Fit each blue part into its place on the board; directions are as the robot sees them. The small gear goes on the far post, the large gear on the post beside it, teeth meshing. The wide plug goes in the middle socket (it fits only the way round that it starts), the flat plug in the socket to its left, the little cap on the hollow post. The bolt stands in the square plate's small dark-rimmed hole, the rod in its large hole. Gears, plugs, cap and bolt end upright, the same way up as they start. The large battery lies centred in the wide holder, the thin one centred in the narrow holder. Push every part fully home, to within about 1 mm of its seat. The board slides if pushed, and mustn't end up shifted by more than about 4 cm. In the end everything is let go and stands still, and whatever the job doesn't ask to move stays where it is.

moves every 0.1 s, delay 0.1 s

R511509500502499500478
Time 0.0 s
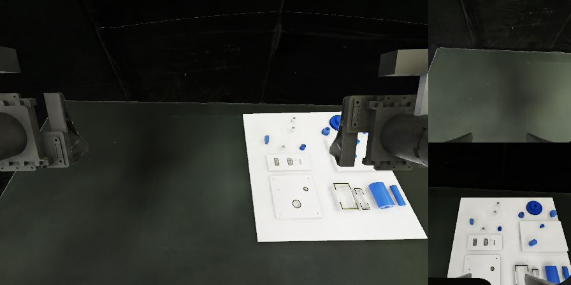C556 R563582301502570571600498499073 L436577301502567575600498499073

R521519499504499500478
R531529498505498499489
R533535498505497498509
R529532502507495497500
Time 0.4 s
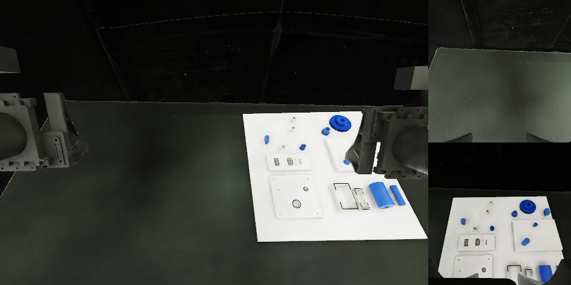C556 R570587299504568573600498497054 L436577301502567575600498499073

R528529504508494497500
R528527504509493496500
R528526504509493496500
R528527503508493496500
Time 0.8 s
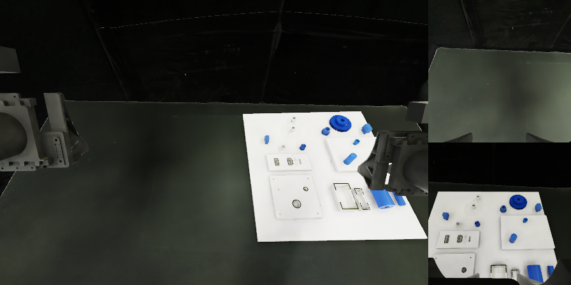C556 R581597298504565576600496498052 L436577301502567575600498499073

R528529502508493495500
R528531502507493495500
R527535501504493496500
R523533501503494498500
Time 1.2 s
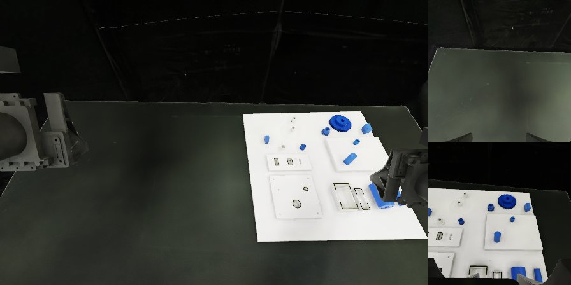C556 R591605297505559581600492500052 L436577301502567575600498499073

R520528501502494498500
R515523501502495498500
R509518500501496499500
R506519498499498501500
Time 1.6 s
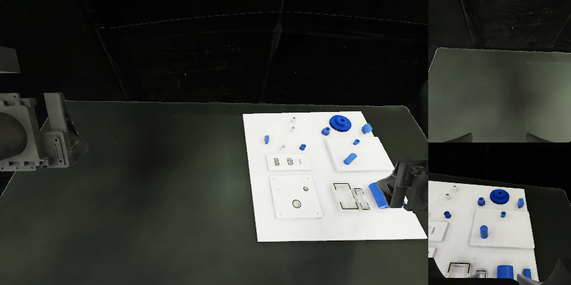C556 R599612298504557582599490502052 L436577301502567575600498499073

R504520496497499503500
R504522494495500504500
R503522493495501504500
R503519494495501504500
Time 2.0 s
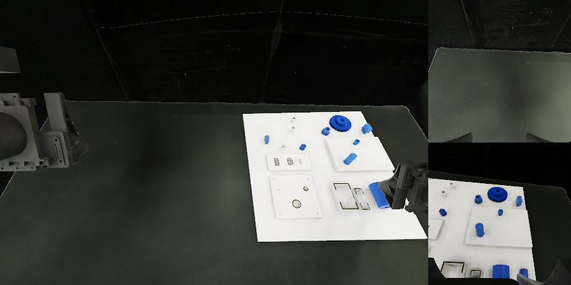C556 R601615297503558581600491502052 L436577301502567575600498499073

R504518494495501504500
R504518494495501504500
R504515495496501504500
R502511497497500503500
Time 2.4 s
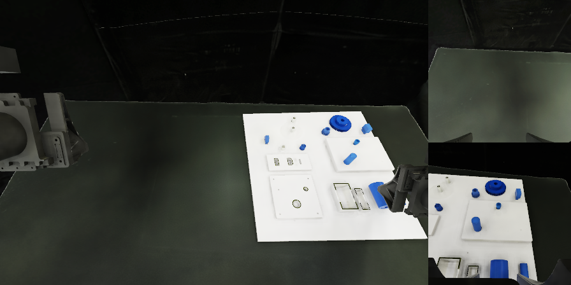C556 R602618296503560580600493501052 L436577301502567575600498499073

R500508498498500502500
R500507498
R500507498
R500507498
R500506498
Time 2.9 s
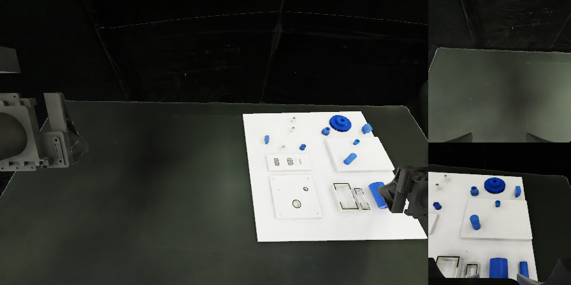C556 R602619296503561579600494501052 L436577301502567575600498499073

R500504498
R499502499
R499502499
R499502499
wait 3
R500507501498500502500
R500512502496500503500
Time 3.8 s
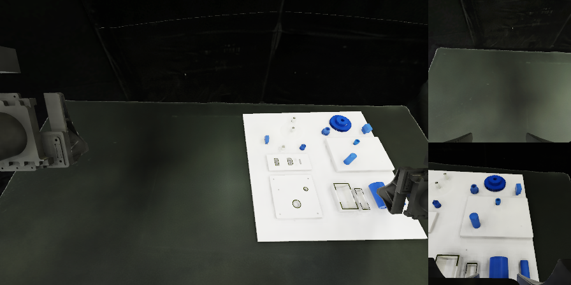C556 R602620296502562579600496501052 L436577301502567575600498499073

R501512502496500503500
R502508504497500502500
R502504504
R502504505498500501500
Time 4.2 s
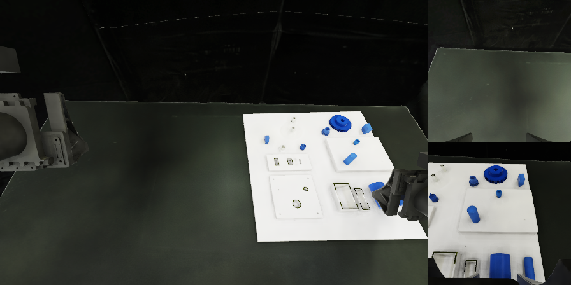C556 R602625296500565576600499501052 L436577301502567575600498499073

R501505504
R502505505498500501500
R501505505498499501500
R502502505
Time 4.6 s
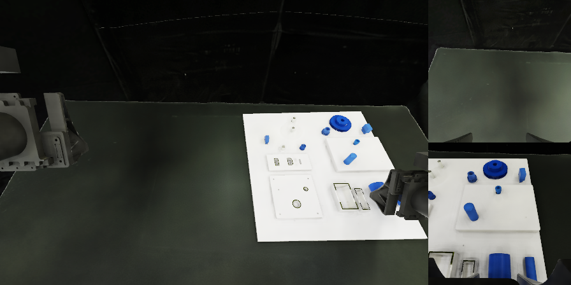C556 R603628296498567574600501501052 L436577301502567575600498499073

R501500504
R500498502
R499498502
R499498502
R499498502
R499498502
hold
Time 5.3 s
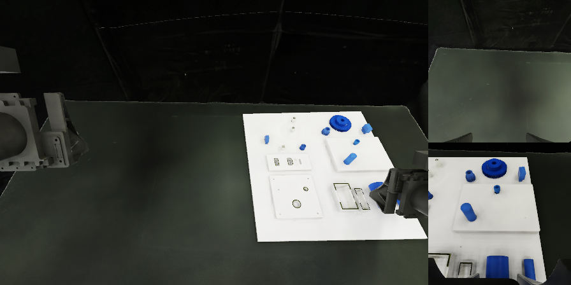C556 R603628297498567574600501502052 L436577301502567575600498499073

hold
hold
hold
hold
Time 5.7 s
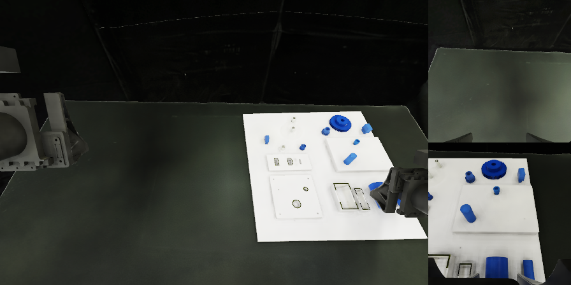C556 R603628297498568574600501502052 L436577301502567575600498499073

hold
R500500500500501500460
R500500500500501500460
R500500500500500500462
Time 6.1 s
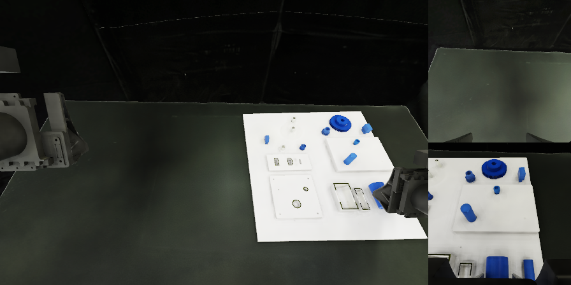C556 R603628297498568574600501502033 L436577301502567575600498499073

R500500500500500500473
R500500500500500500473
R500500500500500500473
R501490501502501498490
R501480502504502496490
R485468499505504495490
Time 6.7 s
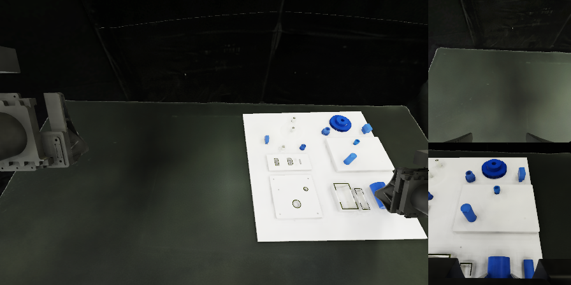C556 R603628297498568574600501502028 L436577301502567575600498499073

R470458497506506494490
R458467494504506496490
R460485490499506500490
R469503487495507503490
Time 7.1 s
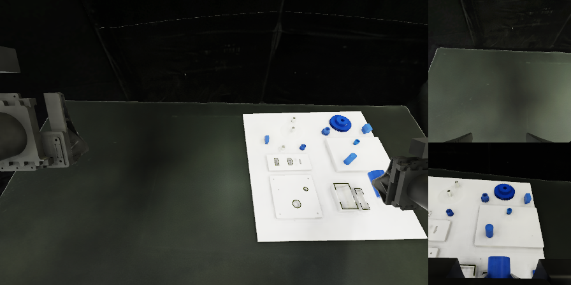C556 R592613299503560580600493502028 L436577301502567575600498499073

R477510485493507504490
R483509485494507503490
R488508489495504502490
R491510491496503501490
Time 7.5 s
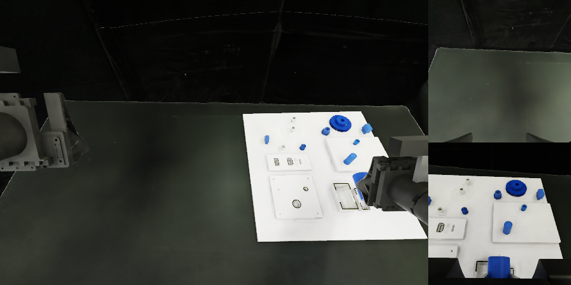C556 R585615298503565576600495500028 L436577301502567575600498499073

R492513492496502501490
R493514493496501501490
R493514493496500502490
R494514494495500502490
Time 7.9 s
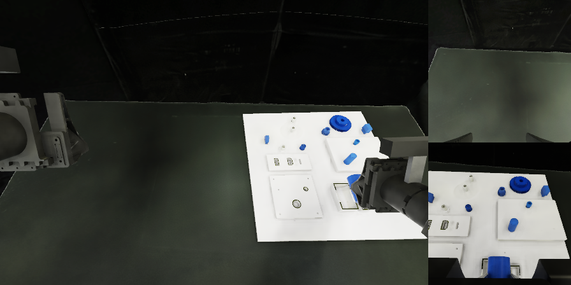C556 R583616297503566575600496500028 L436577301502567575600498499073

R493515494495500502490
R493514494495500502490
R495510494497500501490
R497508494
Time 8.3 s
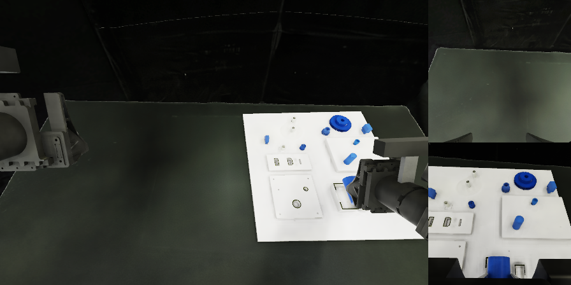C556 R581618297501569573600497502028 L436577301502567575600498499073

R498508494
R499507494
R499508494
R499506496
R500503498
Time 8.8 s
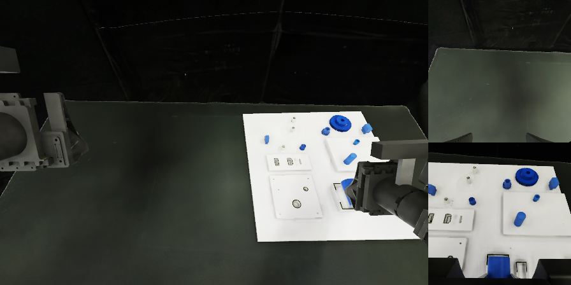C556 R581620295501570571600497501028 L436577301502567575600498499073

hold
R500498501
R500498501
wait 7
R500502504499500500490
R499505506498499501490
R499507507497499501490
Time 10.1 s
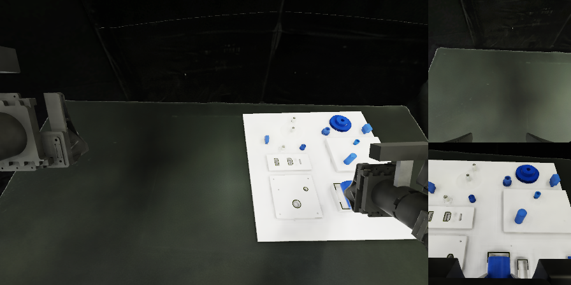C556 R580621295501571571600498501028 L436577301502567575600498499073

R501507507497500501490
R502501509
R502498510
R502499510
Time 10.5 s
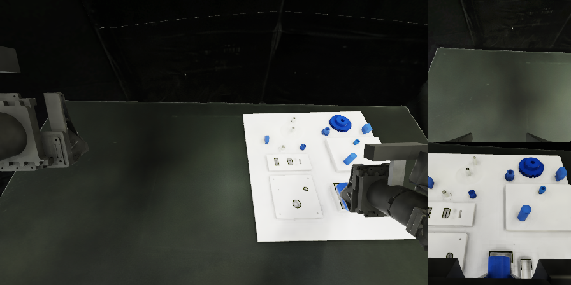C556 R580623295500573569600499501028 L436577301502567575600498499073

R502499510500500500490
R502501508
R502502507502500501490
R502504505503500501490
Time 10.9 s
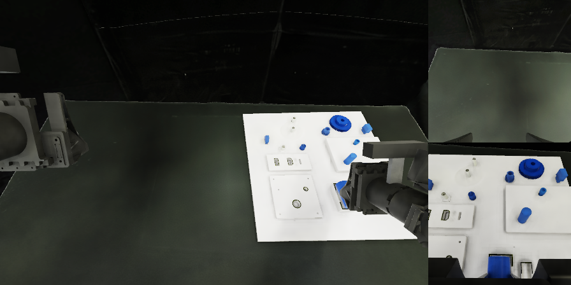C556 R580624297500573569600499502028 L436577301502567575600498499073

R502506504504500501490
R501509502504500501490
R500509502504500502490
R500507502505500502490
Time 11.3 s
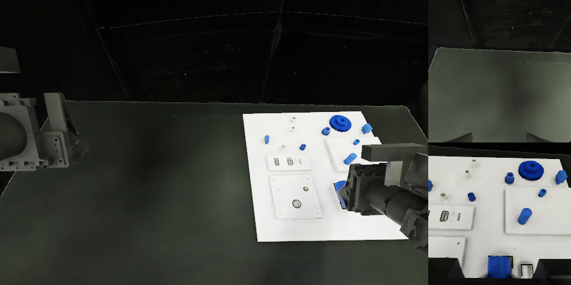C556 R580625297501570572600498501028 L436577301502567575600498499073

R500507501504500502490
R500506501503500502490
R499504501501499503490
R499502502
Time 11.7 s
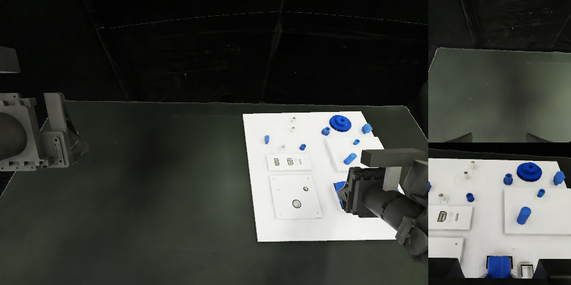C556 R580626297501567574600498501028 L436577301502567575600498499073

R499502501
R499502501
R499502501
R499502501
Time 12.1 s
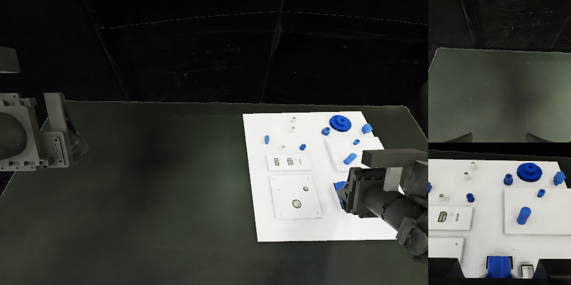C556 R580627297500567574600499501028 L436577301502567575600498499073

R499502501
hold
hold
hold
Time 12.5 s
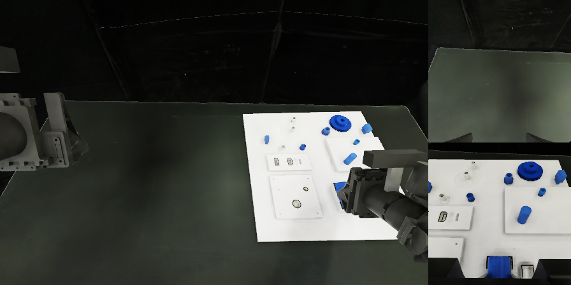C556 R580627297499567574600500501028 L436577301502567575600498499073

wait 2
R499500501500500500516
R499500501500500500516
R499500501500500500515
R502500500
R503500500
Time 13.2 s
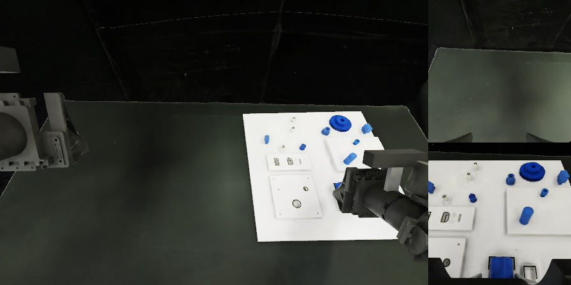C556 R580627298498567574600501502043 L436577301502567575600498499073

R503500499
R503500500
R503500500
R503489501504501498500
R504479503507501496500
R504466505511501495500
R504456507515501494500
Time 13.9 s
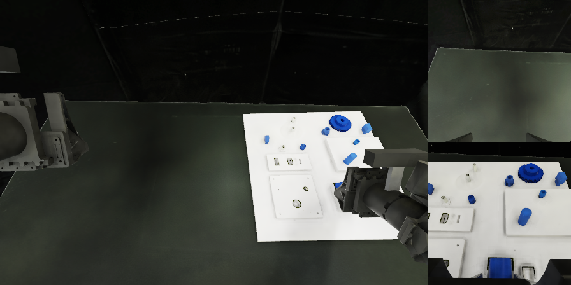C556 R580625298499565576600500501043 L436577301502567575600498499073

R518464503511500494500
R531478498506500494500
R530489497502500496500
R531500495498498497487
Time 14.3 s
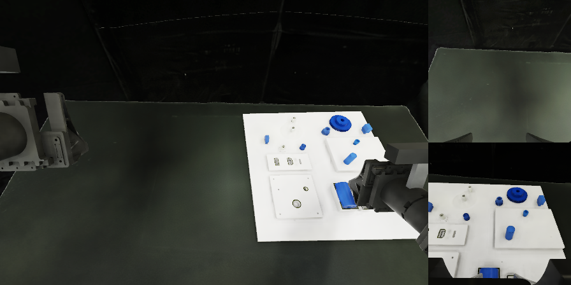C556 R587616299505557582600495498043 L436577301502567575600498499073

R529509495495495499487
R534514493493494500495
R535514491494495500505
R529511493496494500500
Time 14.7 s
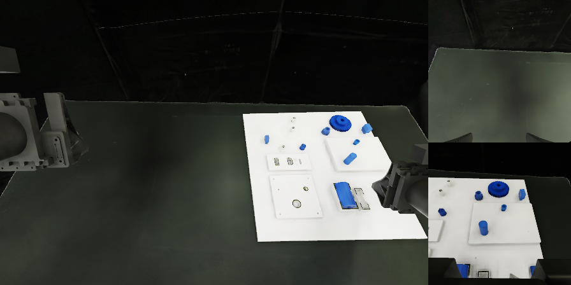C556 R599619298506560579600494497030 L436577301502567575600498499073

R522508495498493500500
R518506496498493500500
R512503497499494500500
R509501497499496500500
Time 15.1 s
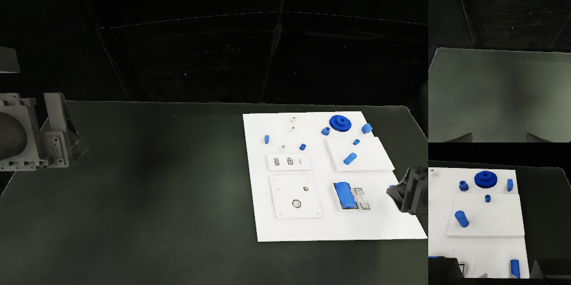C556 R609623297503563577600495499029 L436577301502567575600498499073

R507501497500498501500
R508501497499500501500
R508502497
R508500498500500501500
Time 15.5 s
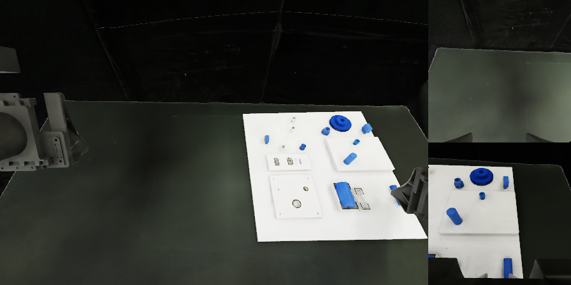C556 R611624296503564577600496499029 L436577301502567575600498499073

R508500497500500501500
R509500497500501501500
R506500498
R503498499
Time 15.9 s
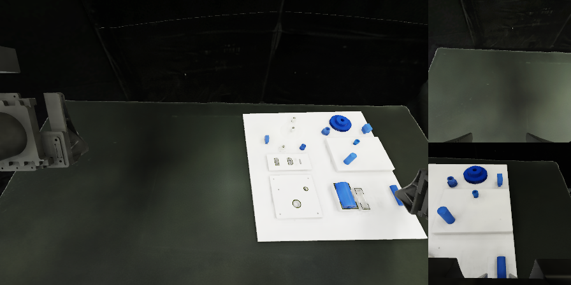C556 R614625296504565576600497497029 L436577301502567575600498499073

R501497499
R501496499
R501497499
R501497499
R501497499
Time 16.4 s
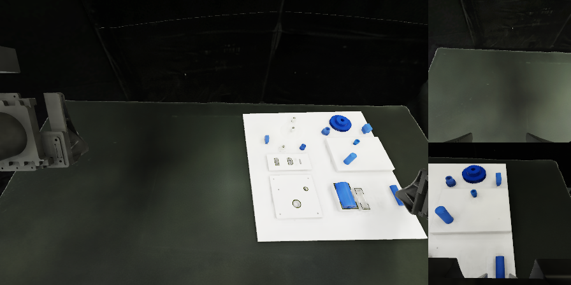C556 R614625296504564576600498497029 L436577301502567575600498499073

R500498499
hold
hold
hold
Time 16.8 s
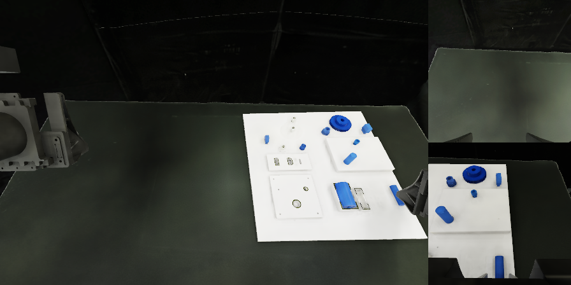C556 R614625296503564576600498498029 L436577301502567575600498499073

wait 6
R501503502499500500500
R501507504498499501500
R502507505
R501511505497499502500
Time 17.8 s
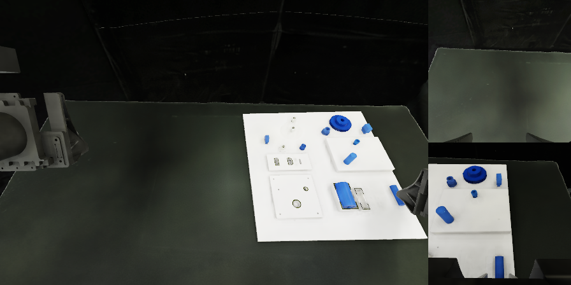C556 R615624296503564576600498498029 L436577301502567575600498499073

R499514504497499503500
R498516504496499503500
R498515504497499503500
R498514504497499503500
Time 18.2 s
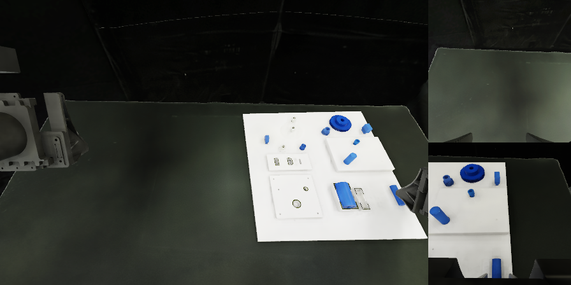C556 R616627297502566575600499498029 L436577301502567575600498499073

R499513504497499502500
R498511504498499502500
R498509503
R498507502
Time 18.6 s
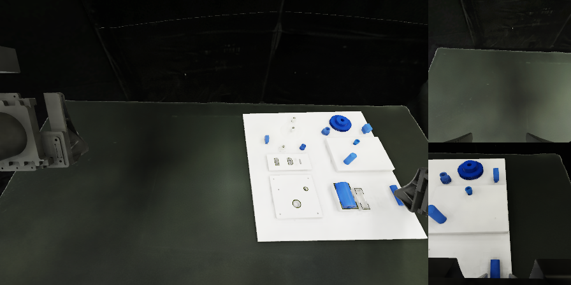C556 R616628297501567575600500498029 L436577301502567575600498499073

R498507502
R498507503
R497507503
R498506502
R497503502
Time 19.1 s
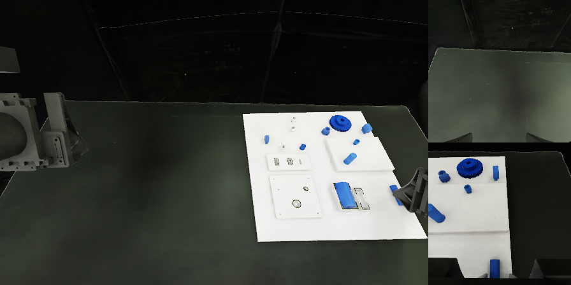C556 R616630297501567574600501498029 L436577301502567575600498499073

R498500502
hold
hold
hold
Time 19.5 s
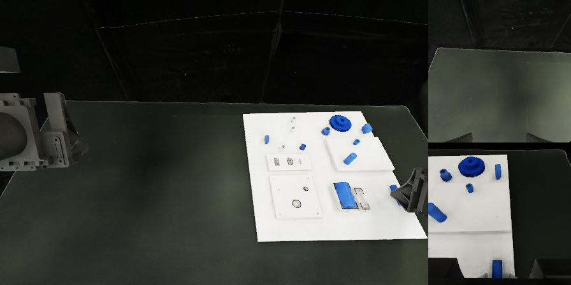C556 R615630298500568574600502499029 L436577301502567575600498499073

hold
R501500501500500500471
R501500501500500500471
R501500500500500500484
R500501499500500500490
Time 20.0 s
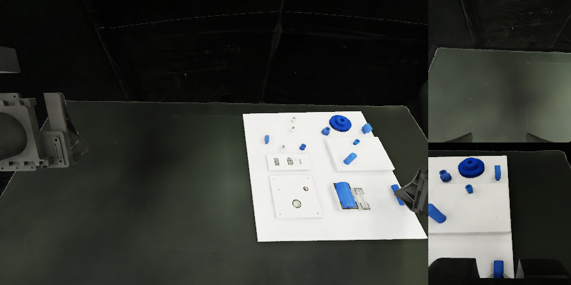C556 R616630298500567574600501499011 L436577301502567575600498499073

R500501499500500500490
R500501499500500500490
R501493500501500498490
R502485501503501497490
R493472499504502495490
R484460497505504493490
R470462493504504493490
